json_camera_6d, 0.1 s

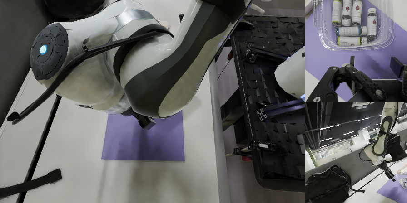R -27 29 519, 29 25 92, 59 71 -38, 71. Camera 566, 0 -45 -89
{"arm": {"position": [-0.027, 0.029, 0.519], "rotation": [0.754, -0.654, -0.056, 0.590, 0.713, -0.378], "gripper": 0.071}}

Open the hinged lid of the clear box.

{"arm": {"position": [-0.028, 0.028, 0.519], "rotation": [0.759, -0.649, -0.058, 0.586, 0.719, -0.373], "gripper": 0.070}}
